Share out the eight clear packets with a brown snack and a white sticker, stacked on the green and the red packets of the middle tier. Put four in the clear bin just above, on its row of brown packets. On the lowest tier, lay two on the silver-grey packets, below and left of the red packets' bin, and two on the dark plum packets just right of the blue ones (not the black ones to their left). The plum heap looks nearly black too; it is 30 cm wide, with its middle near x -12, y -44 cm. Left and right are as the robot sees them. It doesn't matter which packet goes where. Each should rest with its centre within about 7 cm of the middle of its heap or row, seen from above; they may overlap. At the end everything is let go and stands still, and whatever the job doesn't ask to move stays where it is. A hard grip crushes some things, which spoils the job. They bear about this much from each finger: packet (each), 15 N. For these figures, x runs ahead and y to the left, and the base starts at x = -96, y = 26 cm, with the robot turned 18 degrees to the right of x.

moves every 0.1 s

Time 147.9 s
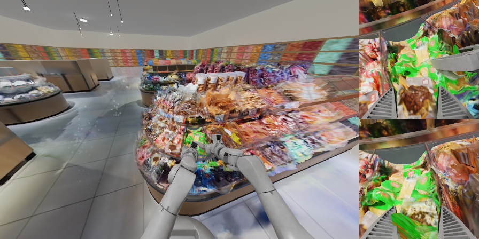C533 R548649391482557580598515512078e572609242 L522647376517556581592520466077e459609244 E500533

R499508502 L498509505
R499508502 L498508504
R499505502 L498505503e493500506
L498502502e494500506
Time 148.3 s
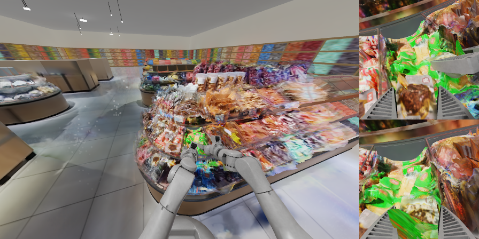C533 R548651391482557580598515512078e572609242 L521649377517556581592519467077e458609245 E500533

L497500502
L498501501
hold
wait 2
R500499500500499500485 L499501500500499500486
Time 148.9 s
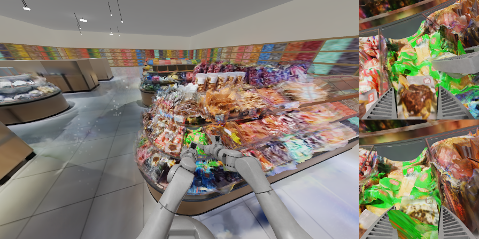C533 R547651391481557580598515512074e572609242 L521649377517556581592520467074e457609246 E500533

R500500500500499500485 L500501500500499500486
R501500500500500500494 L501500500500500500492
hold
hold
